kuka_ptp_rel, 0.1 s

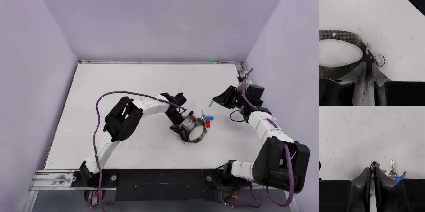R joints -14 76 42 -3 -36 18, 355 -281 155, 77 41 -48, 7 -81 -58, 3. L joints -50 135 101 -48 59 78, 203 -127 41, -61 -61 -51, -72 69 4, 13. Camera -110 11 854, 52 0 -86, 0 -100 0

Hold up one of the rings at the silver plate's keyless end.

R: GRIP(0.0)
L: PTP_REL {A1 -0.28, A2 0.31, A3 0.31, A4 -0.11, A5 -0.12, A6 0.11}
L: GRIP(12.3)
